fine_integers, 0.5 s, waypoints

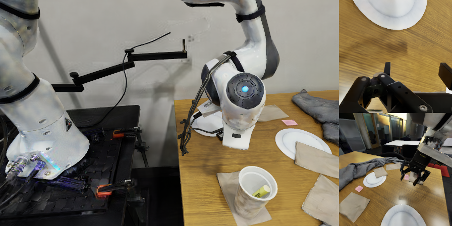R 565 73 98, 26 47 -84, 87 26 41, 73. Camera 327 -367 572, 1 78 -63, 100 -6 -6
56490,7295,9812,-16704,-24478,-8599,7345

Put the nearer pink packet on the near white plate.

59941,3249,10294,-23833,-17728,-4602,7363
